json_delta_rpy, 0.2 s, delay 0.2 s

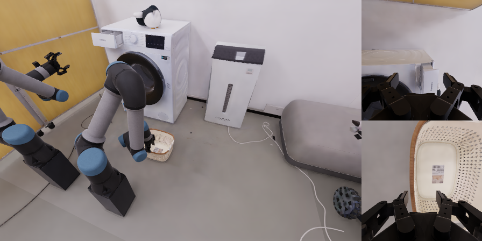R 371 -315 185, 18 -1 -98, 98 -1 18, 54. L 519 375 710, 99 -8 14, -14 1 99, 85. Camera -239 -771 1142, 69 25 -68, 34 -94 0

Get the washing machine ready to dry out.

{"right": {"position": {"x": -2.5, "y": 2.4, "z": -0.5}, "grip": 0.64}}
